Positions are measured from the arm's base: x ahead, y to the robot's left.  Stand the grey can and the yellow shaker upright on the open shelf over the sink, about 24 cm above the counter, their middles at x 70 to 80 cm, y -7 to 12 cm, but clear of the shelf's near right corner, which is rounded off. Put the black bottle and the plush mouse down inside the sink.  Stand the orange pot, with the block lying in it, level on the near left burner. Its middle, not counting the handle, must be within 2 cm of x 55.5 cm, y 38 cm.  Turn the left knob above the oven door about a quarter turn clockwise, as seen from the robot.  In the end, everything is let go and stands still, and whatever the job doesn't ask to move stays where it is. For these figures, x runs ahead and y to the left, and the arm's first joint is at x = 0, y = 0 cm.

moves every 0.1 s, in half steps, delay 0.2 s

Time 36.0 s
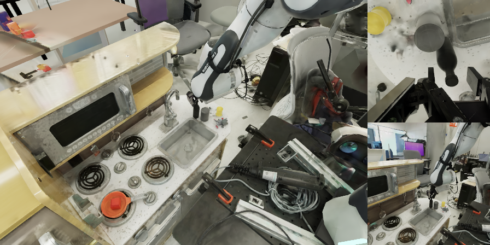C549 R516667428486597522416500445048e565523348

R501496498
R501496496
R501496496
R501496496
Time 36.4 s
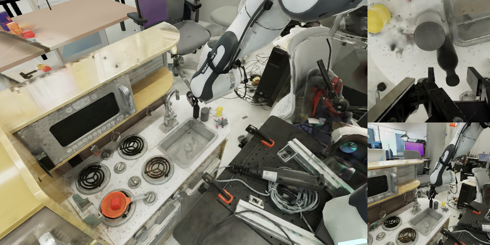C549 R516667428485596522416500445048e565523349

R503496497
R503496497
R503496497
R503496497
R503496497499500497460
R503496497499500497460
R503496497499500497460
R503496497499500497465
R503496497499500497475
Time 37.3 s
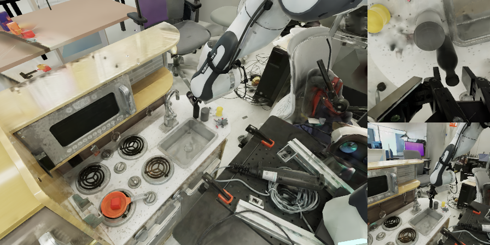C549 R516667428485596522416500445025e565523349

R504498495499500497483
R504500495499500497484
R504500495499500497484
R503500497
